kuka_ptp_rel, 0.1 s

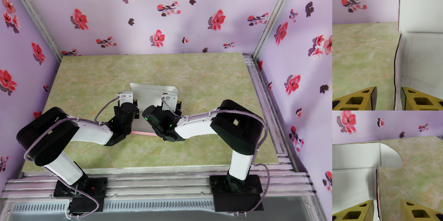R joints 58 102 49 11 69 37, 332 -70 135, 94 -25 -25, -25 -97 5, 25. L joints -43 92 29 40 -42 -13, 354 129 114, 95 2 -30, 1 -100 -5, 26. Camera -181 -34 848, 54 0 -84, -2 -100 -1

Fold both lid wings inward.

R: PTP_REL {A1 0.00, A2 -0.04, A3 -0.06, A4 0.08, A5 -0.14, A6 -0.23}
R: GRIP(14.2)
L: PTP_REL {A1 0.04, A2 0.31, A3 0.19, A4 0.24, A5 -0.07, A6 -0.05}
L: GRIP(25.0)
